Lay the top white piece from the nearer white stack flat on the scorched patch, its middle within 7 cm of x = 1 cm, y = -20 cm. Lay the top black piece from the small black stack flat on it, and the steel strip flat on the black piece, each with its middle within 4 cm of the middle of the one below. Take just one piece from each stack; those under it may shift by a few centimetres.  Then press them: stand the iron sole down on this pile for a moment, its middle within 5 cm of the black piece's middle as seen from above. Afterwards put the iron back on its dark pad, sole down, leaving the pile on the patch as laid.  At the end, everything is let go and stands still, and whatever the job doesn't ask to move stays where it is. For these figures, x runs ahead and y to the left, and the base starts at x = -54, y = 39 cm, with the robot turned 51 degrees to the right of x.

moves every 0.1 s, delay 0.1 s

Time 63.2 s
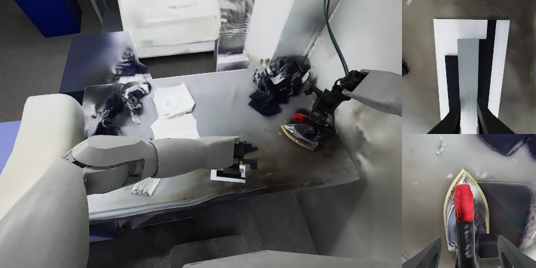C561 R624680376484598512556499583058e654575276 L533715324504600501490501401016e444606287 E492561

L504514498499501501500e510516488
L505507498e505517485
L504507496
L501507496
L500506499
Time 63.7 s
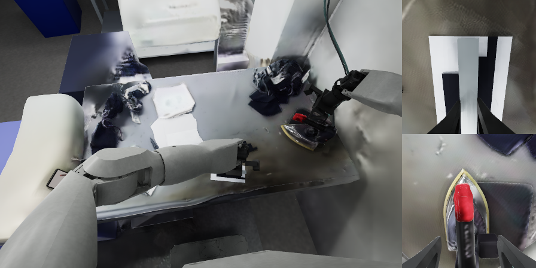C561 R624680376484598512556499583058e654575276 L536720323505600499489500401016e448614281 E492561

L500504503e502514486
L502504502e503518482
L503508496
L499509489
L499502496
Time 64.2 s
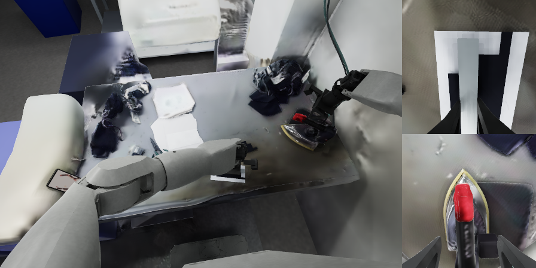C561 R624680376484598512556499583058e654575276 L535723325504600500489501401016e449618277 E492561

L501497500
L501497500
L500497501
L500498501
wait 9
R505508494500499499500 L500496500500500500514
R511517488500498499500 L500493500500500500508
R513525485499498500500 L498481499
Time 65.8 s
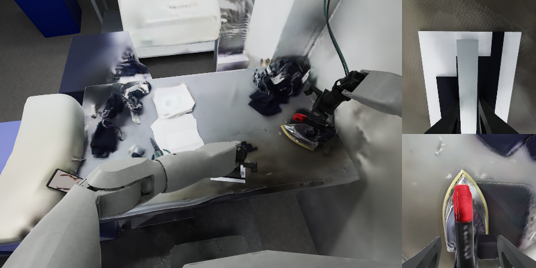C561 R624681376483598513555498583058e654576276 L535723323504600499489500401023e448619276 E492561

R513528485 L496469501e482498496
R509524490 L481470501501499499500e470500490
R503520495e494515498 L466480499501497498500
R500517497e494514499 L459491492499497500500
R502519494 L458495492499497500500
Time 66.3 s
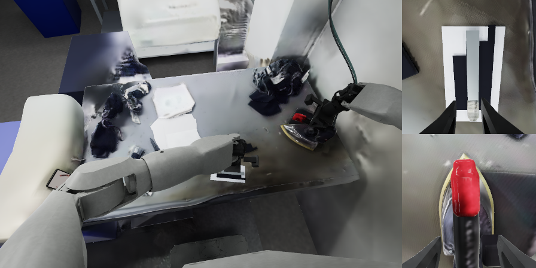C561 R628692373483598513555498584058e653580275 L531710324507600501489502401025e438618275 E492561

R503519492 L462492494e464501480
R503517494 L463491493500498498500e465502477
R502509497 L463493492500497498500
R501503498 L461494489499497498500
L459494492499497499500
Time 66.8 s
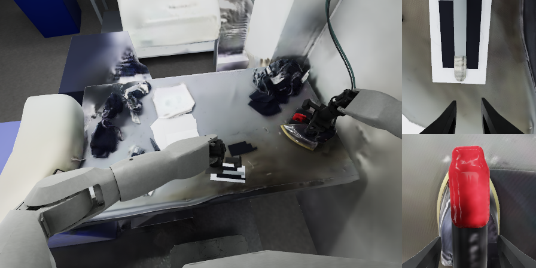C561 R629698371483598512554499584058e650584275 L514706321510600500492500400025e421617267 E492561

L459493493500497499500
L460491495501498498500
L463490494500498498500
L460493492499497499500
L461492493500497499500e471492475
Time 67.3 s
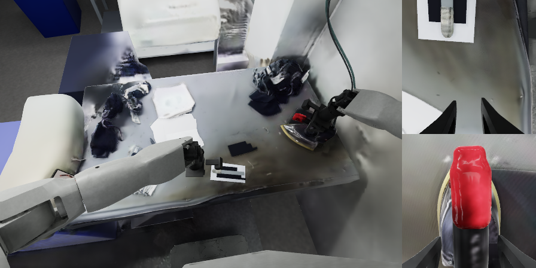C561 R629699371483598512554499584058e650585275 L496702318513599499496500400025e405612259 E492561

L462491493500497498500e472492474
L461493491
L460493490499498499500
L462492491500497498500
L465493492500497498500
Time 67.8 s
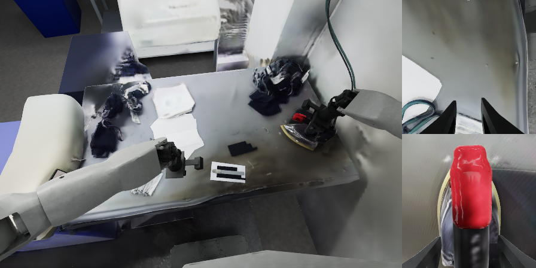C561 R629699371483598512554499584058e650585275 L479698315516599500499500400025e392607249 E492561

L469494494
L476495495
L482494497500499499500
L486495497
L488496498
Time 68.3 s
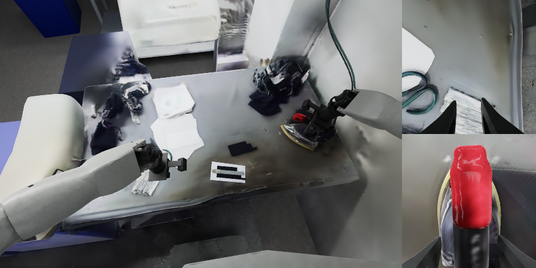C561 R629699371483598512554499584058e650585275 L465695313518598500502500400025e384602242 E492561

L490497497500499500500
L492497497
L491497498
L490498498500499500500
L492497499
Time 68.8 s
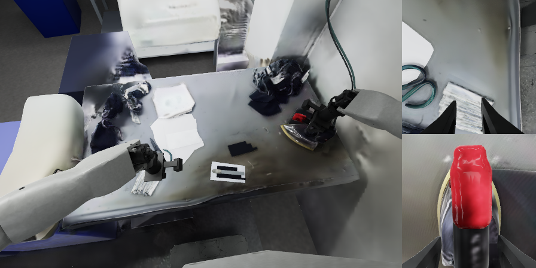C561 R629699371483598512554499584058e650585275 L462694312519598500502500400025e382601240 E492561

L494498499
L497499499
hold
hold
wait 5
R500499500500499500460
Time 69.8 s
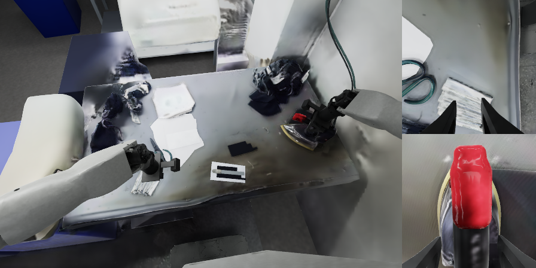C561 R629699371483598512554499584058e650585275 L461694312519598500503500400025e381600239 E492561

R500499500500499500460
R500499500500500500460
R499499499499500500469
R499499499499500500469
R499499499500500500469
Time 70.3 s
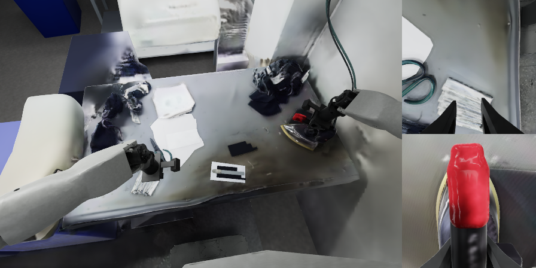C561 R629699371483598512554498584031e650584275 L461694312519598500503500400025e381600239 E492561

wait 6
R502488509
R504478518
R504469517
R500457519
R498446518
R493436522505500502490
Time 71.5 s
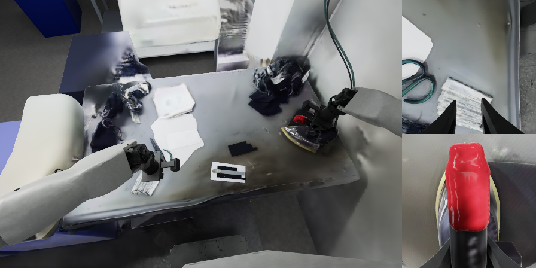C561 R629697368486599504553504585032e651583276 L461694312519598500503500400025e381600239 E492561

R482445521508498502490
R472457515508497502490
R467470508506496503490
R462476501503496504490e503498496
R462478500503496503490e502500496
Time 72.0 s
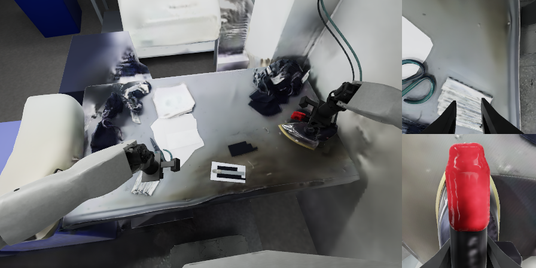C561 R620687365486599506549501587031e655578273 L461694312519598500503500400025e381600239 E492561

R464479501505496502490
R478477510505498502490
R479474512505498503490
R473473511506497502490
R467474508507496501490
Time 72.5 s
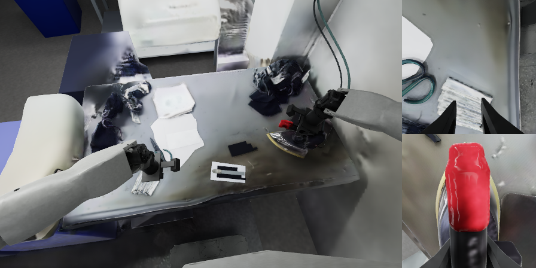C561 R607689357484599502544505590031e655580271 L461694312519598500503500400025e381600239 E492561

R471475509505497504490
R467477506503497505490
R466478506504497503490
R462477506506496502490
R470476511506496503490
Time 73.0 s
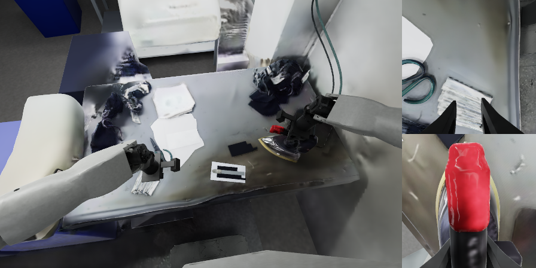C561 R595688351485599503539503592031e655581271 L461694312519598500503500400025e381600239 E492561

R467476510505496504490
R464477507505496503490
R459477504505496502490
R467477508504497503490
R465478507504496504490
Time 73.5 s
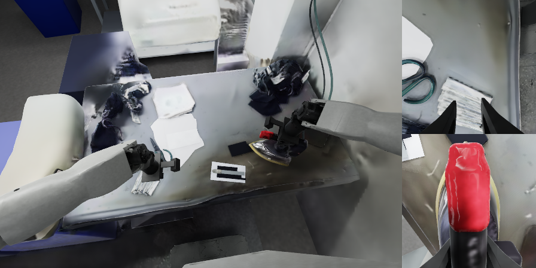C561 R582688345486599503533502594031e654583272 L461694312519598500503500400025e381600239 E492561

R462478506505496504490
R458477504505495503490
R467477508505496503490
R466478506504496504490
R462478505505496504490
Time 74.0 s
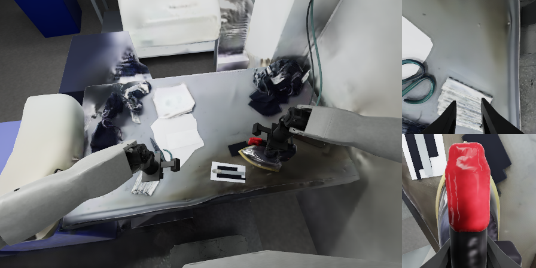C561 R571689339485599501528503596031e651585274 L461694312519598500503500400025e381600239 E492561

R456478503505496503490
R466478507504497503490
R464479505504496504490
R459478503505495504490e489498514
R454478500504495504490e486500516
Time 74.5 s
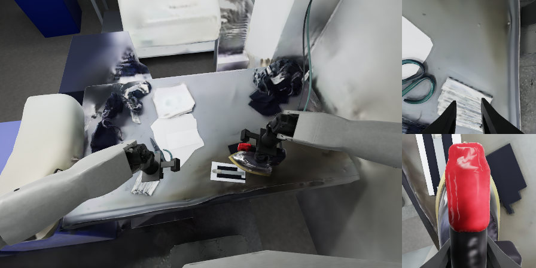C561 R558689333485599501522502598031e647589277 L461694312519598500503500400025e381600239 E492561

R465477507503497504490
R461475508504496505490
R457476507506495504490
R459477506506495504490
R459483502504495505490
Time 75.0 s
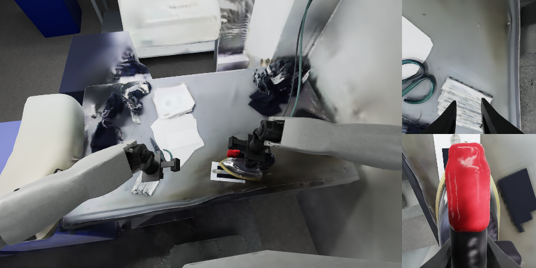C561 R548689328485599500517502598031e643591280 L461694312519598500503500400025e381600239 E492561

R461489500503496505490
R470499504503498504490
R479505509503499503490e486505508
R486505514503499503490e490503507
R488500518504500503490
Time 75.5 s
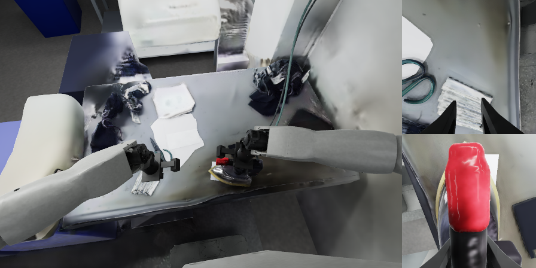C561 R537697322484599499512503599031e636597283 L461694312519598500503500400025e381600239 E492561

R489494517504500504490
R490493516505500504490
R493495513505500504490
R495497511505499503490
R496499510505499503490
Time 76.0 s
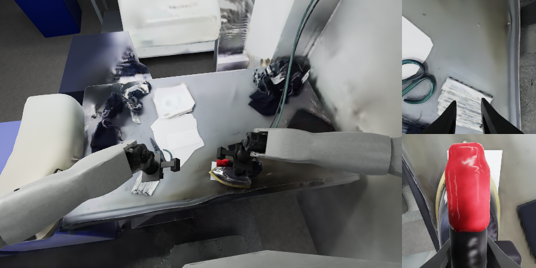C561 R537700322484599498513504599031e635598282 L461694312519598500503500400025e381600239 E492561

R497500508505499503490
R497501506504499503490
R498502506504499502490
R499502507505500502490
R499502507505500502490
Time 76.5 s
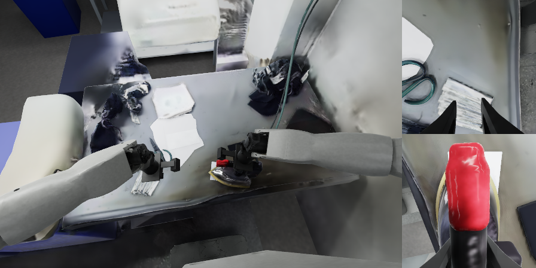C561 R537700322482598499512503599031e636598282 L461694312519598500503500400025e381600239 E492561

R499502507504500501490
R499501508504499501490
R499501509504499501490
R499500509504500501490
R499501509504500501490
R499501509504500501490
R499501509504499501490
R499501509504499501490
R499500509504500501490
R499501508504500501490
R499500509504500501490
R499500509504500501490
R499501508504499501490
R499501508504499501490
R499500509504500501490
R499500509504500501490
R499501509504500501490
R499501508504500501490
R492490515504500501490
R486481522504500500490
R487468519504499500490
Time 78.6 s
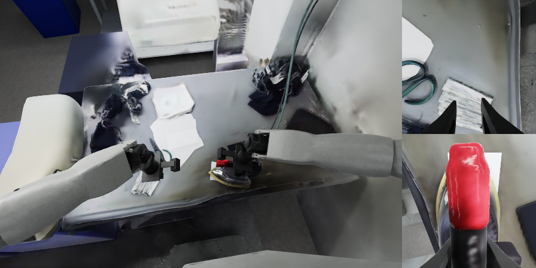C561 R537700322482598499512503599031e636598281 L461694312519598500503500400025e381600239 E492561

R488455517504499502490
R495446521504500504490
R499440527503502505490
R511453538506504504490
R520466544507504503490
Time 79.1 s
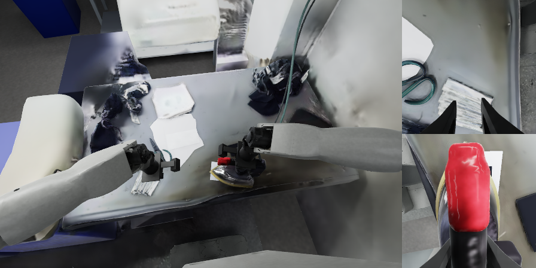C561 R539690322483599497513506599032e639594282 L461694312519598500503500400025e381600239 E492561

R526475543506505502490
R528478538505505502490
R525478535504504503490
R522477535503504504490
R510476532504503504490
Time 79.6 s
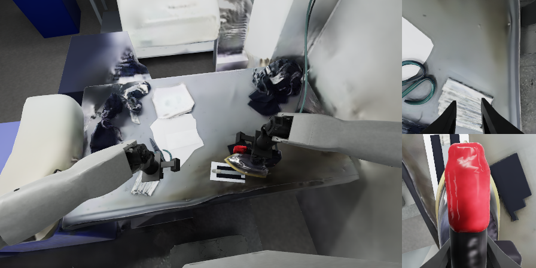C561 R555689331485599500520503598031e646588279 L461694312519598500503500400025e381600239 E492561

R510474536506503504490
R514473538506503504490
R520473540505504504490
R516474537505504503490
R518474539506504502490
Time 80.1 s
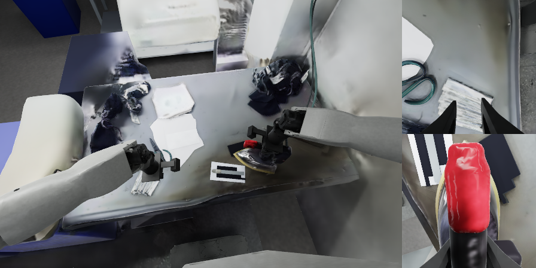C561 R568689338484599500526504597031e650584276 L461694312519598500503500400025e381600239 E492561

R518473540506503503490
R519473541505503504490
R513473537506503503490
R516473539506504503490
R519473539506504503490
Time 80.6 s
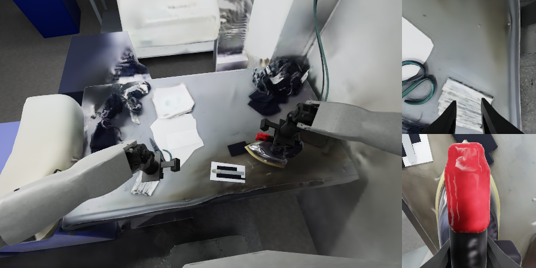C561 R581689345485599502531503595031e653581274 L461694312519598500503500400025e381600239 E492561

R523473542505504504490
R516472538506503503490
R517471540506504502490
R520472541506504503490
R523472543506504504490
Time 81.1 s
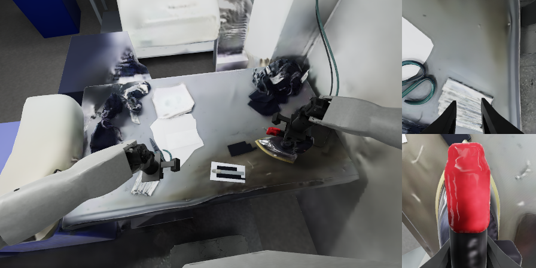C561 R593690351486599502536504593031e654580273 L461694312519598500503500400025e381600239 E492561

R516472539507504503490
R519471540506505502490
R521471541505504503490
R524471544505504503490
R516471541507503502490
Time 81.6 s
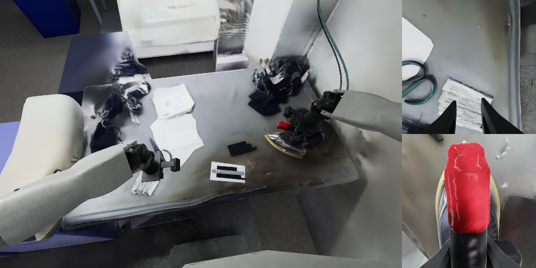C561 R606690357485599502542505591031e655579273 L461694312519598500503500400025e381600239 E492561

R517471541507504502490e499497502
R518472540506504504490e498498503
R523475540505504504490
R519477534505503502490
R520476534505504502490
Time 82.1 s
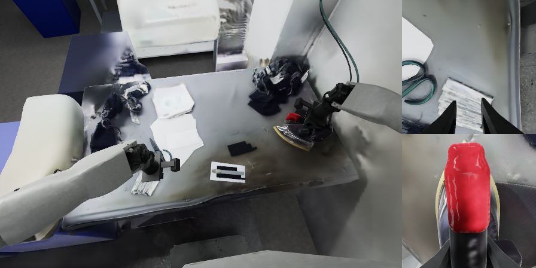C561 R618689366485599505547503588031e653580274 L461694312519598500503500400025e381600239 E492561

R524474538505505502490
R522472541506504503490
R519476542507504502490
R519480541507504502490
R509490533506502503490
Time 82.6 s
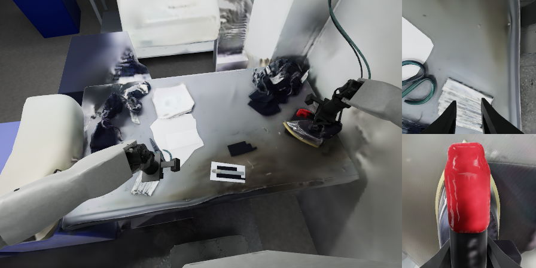C561 R632691372487599506552502585031e651581276 L461694312519598500503500400025e381600239 E492561

R499498526505501503490
R495500520504501503490
R492500517503500504490
R492496513504500504490
R493492512505501503490
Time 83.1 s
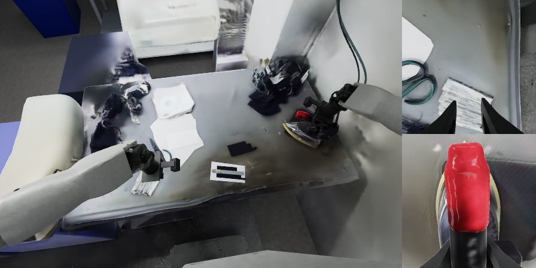C561 R633699374486599506552503585032e646586279 L461694312519598500503500400025e381600239 E492561

R496494509505501502490
R498494509505500501490
R497496508504500501490e500504496
R497498506504500501490e500504496
R496501503503500501490
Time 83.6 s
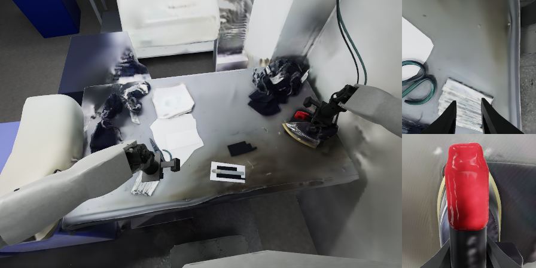C561 R632699374485599507553502585031e647587278 L461694312519598500503500400025e381600239 E492561

R497501502
R499502501
R498503501
R498501503503500500490
R500501503
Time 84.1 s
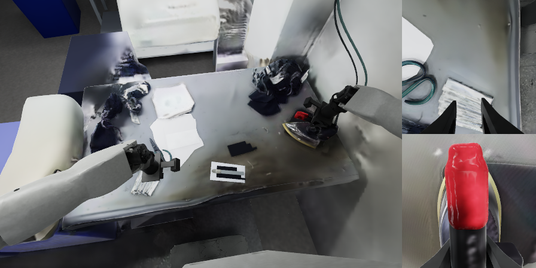C561 R632699374484598509554501584031e647588277 L461694312519598500503500400025e381600239 E492561

R501501504
R501500504
R500500504
R500501503
R501500503
R500500503
R500500503
R500500503
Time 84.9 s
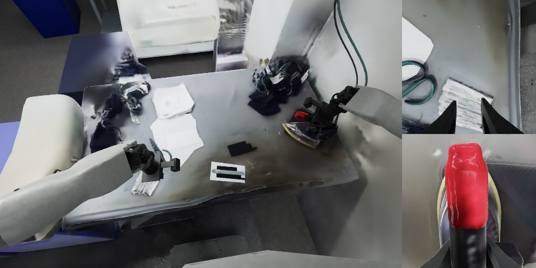C561 R632699374484598510554501584031e647588277 L461694312519598500503500400025e381600239 E492561

R500500503
R500500503
R500500503
R500500503502500500529
R500500503502500500529
R499500502501500500526
R498499496498500501507
R500498499
R500498499
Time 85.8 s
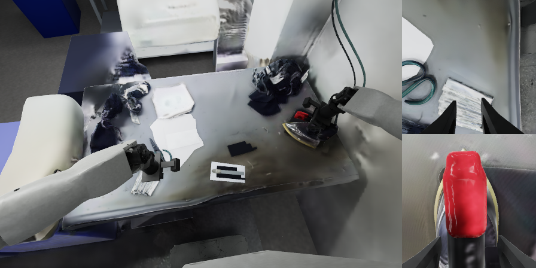C561 R631700375484598512553498585058e647588277 L461694312519598500503500400025e381600239 E492561

hold
R498487502
R495475503
R493466505
R497460510
R494460510
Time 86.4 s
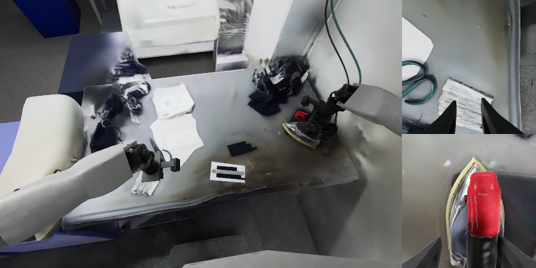C561 R627693374483598510553501585058e650585276 L461694312519598500503500400025e381600239 E492561

R491463505
R479469497501503501500
R469472493502506503500
R466477490503506503500
R468481487502505503500
